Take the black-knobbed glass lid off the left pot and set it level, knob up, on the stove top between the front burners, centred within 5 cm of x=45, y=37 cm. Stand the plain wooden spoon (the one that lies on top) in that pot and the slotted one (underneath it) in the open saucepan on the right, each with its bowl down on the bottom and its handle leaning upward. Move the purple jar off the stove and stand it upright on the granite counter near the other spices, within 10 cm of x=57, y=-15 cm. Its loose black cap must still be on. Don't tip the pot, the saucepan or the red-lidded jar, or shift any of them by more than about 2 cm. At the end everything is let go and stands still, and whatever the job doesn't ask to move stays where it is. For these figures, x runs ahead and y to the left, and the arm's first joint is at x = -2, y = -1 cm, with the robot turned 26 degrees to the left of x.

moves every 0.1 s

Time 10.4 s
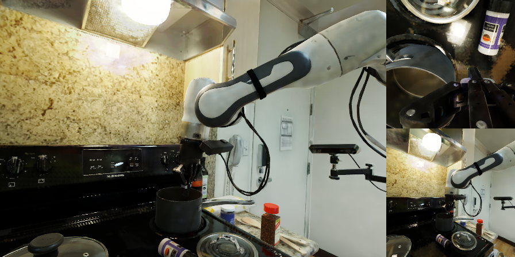C500 R495552401490599509443502418000e605459339

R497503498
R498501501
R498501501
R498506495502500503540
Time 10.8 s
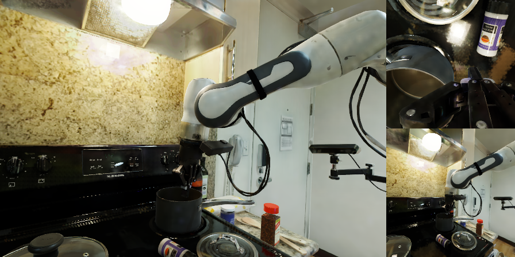C500 R495552401490599509443502418001e605459339

R499510490504500505540
R502518478508502509540
R506522468511502512540
R510523459513503515540
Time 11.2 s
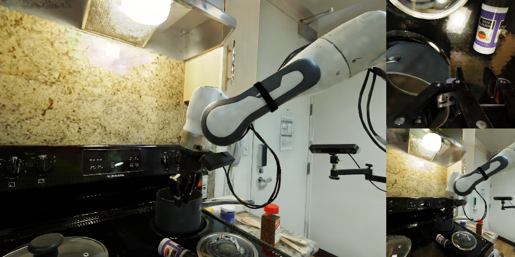C500 R492558397481597517441503419036e607458337

R514522458513503515533
R516514467510503511524
R516511472508502509514
R512507478507502508505
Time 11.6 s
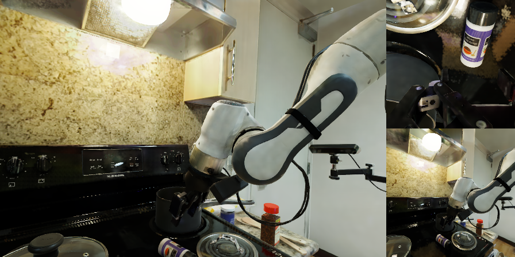C500 R495565387470591529439505421065e612455332

R509506482507502508500
R507506484506502507500
R506504487505502506500
R505502490504502504500
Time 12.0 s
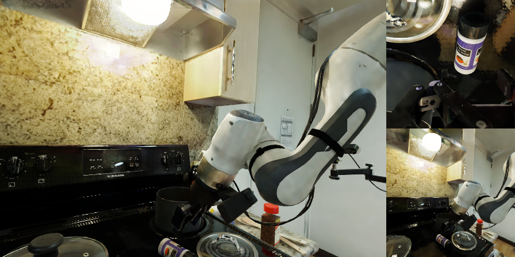C500 R496568382464587534437505422065e613455331

R504500493504502504500
R503499495504502504500
R503499496503501503500
R503499497503501503500
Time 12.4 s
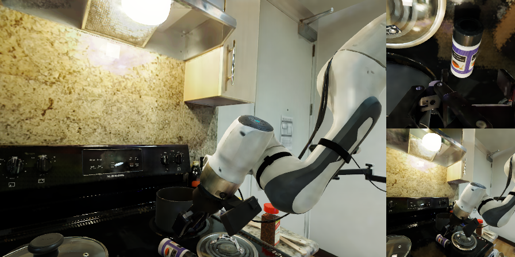C500 R496570379462585537436505423065e613455331

R502498498503501503500
R502497500503501502500
R501496502
R501495503
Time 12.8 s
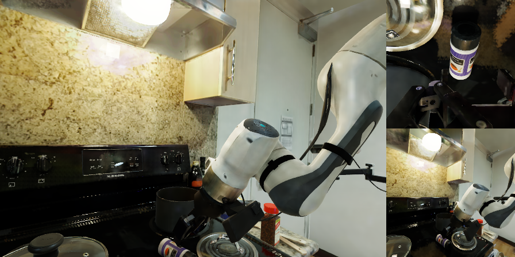C500 R497571378461583538436505423065e613455331

R500494504
R500494504
R500494504
R500494504
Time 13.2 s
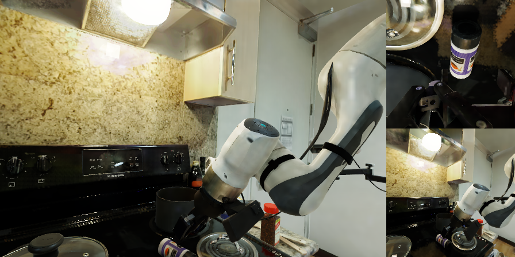C500 R497570378460583539436505424065e613455330

R500496503
R500497502
hold
hold
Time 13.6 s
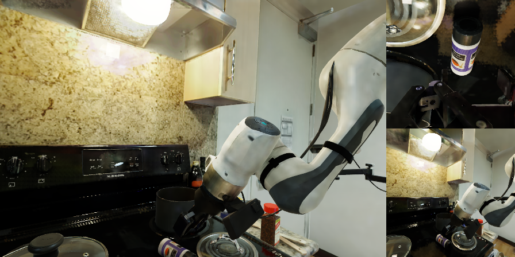C500 R497569379460583539436505424065e614455330

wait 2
R498511505
R495521509
R492532512
R487538513499499499500
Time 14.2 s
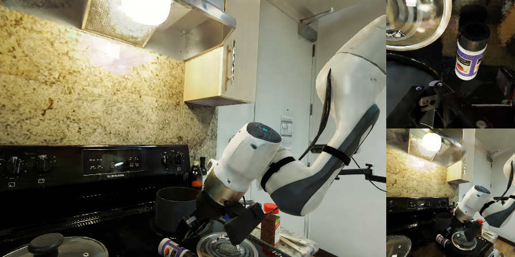C500 R498573381461582541435507424065e612455332

R483536511
R481533508497498501500
R481529504497498502500
R482525503497499502500
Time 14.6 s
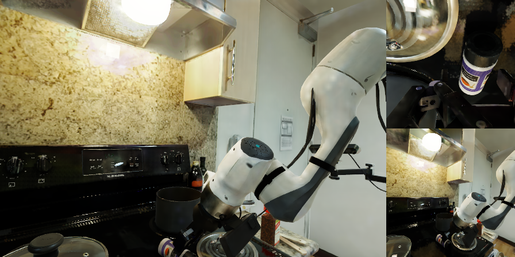C500 R497580383462582542436508424065e606458336

R483522501497499502500
R484519500497498502500
R486514499497498501500
R487514500497498501500
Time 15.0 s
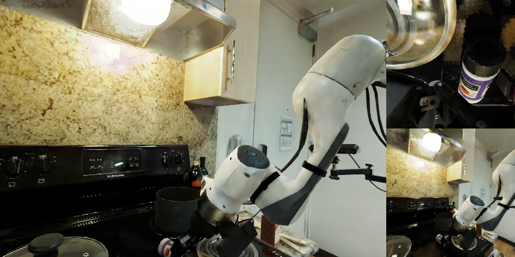C500 R495585384462582542435508424065e603460339

R488514500497498501500
R488515499497498502500
R488515499497499502500
R489513498497499502500
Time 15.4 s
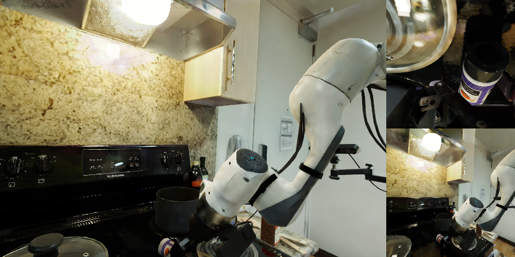C500 R495587385461582542435508424065e601461340

R489510498497499501500
R490508498497498501500
R490507498497498501500
R491507498497498501460
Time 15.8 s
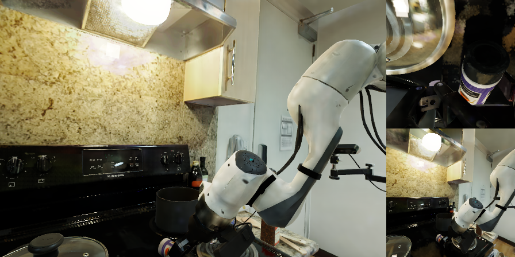C500 R494588385461582541435508424063e600462340

R491507497497498501460
R492506498498499501460
R494505499499499500460
R497504500499499500460
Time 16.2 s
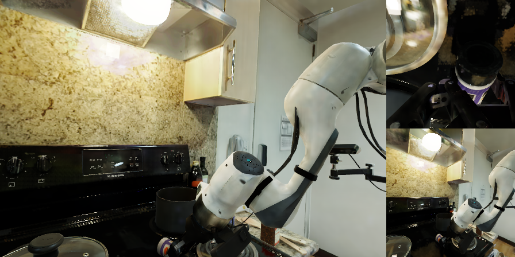C500 R492588385460583540436506423045e599462341

R500504499499499500460
R502504499499500499460
R503504499
R503504499
R503504499
R503498499497500496490
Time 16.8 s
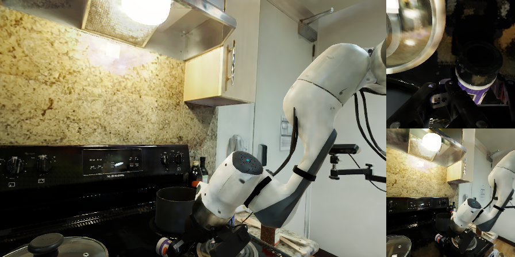C500 R491588385460583539436505423045e598463342

R503493498495499494490
R504483499492501491490
R507481498493501491490
R510470499491502488490
